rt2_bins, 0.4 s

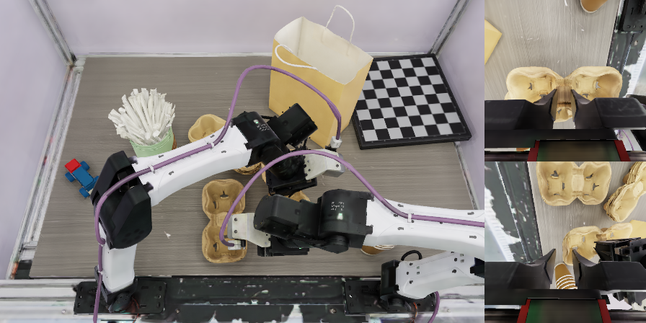R 97 -59 168, 29 36 -89, 95 2 31, 35. L 207 -75 148, -1 -48 -88, -100 -1 2, 26. Camera -176 23 951, 49 0 -87, 0 -100 -1

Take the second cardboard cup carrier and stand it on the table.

0 130 130 120 127 128 128 151 129 129 129 127 127 129 215
